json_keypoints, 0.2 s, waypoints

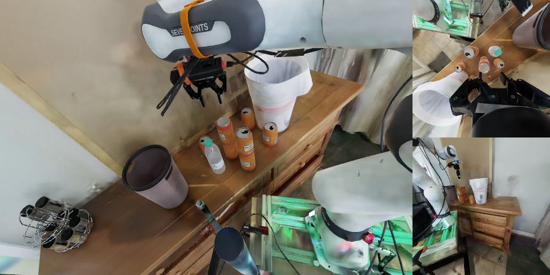R 412 -227 362, -2 1 -100, 99 15 -2, 55. Camera 229 228 725, 34 -60 -73, -94 -21 -27
{"arm": {"points": [414.8, -227.8, 482.5, 374.9, -232.9, 363.3, 449.5, -221.4, 361.7]}}

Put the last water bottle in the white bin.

{"arm": {"points": [447.6, -172.7, 431.5, 411.3, -184.8, 311.4, 484.7, -161.3, 311.6]}}
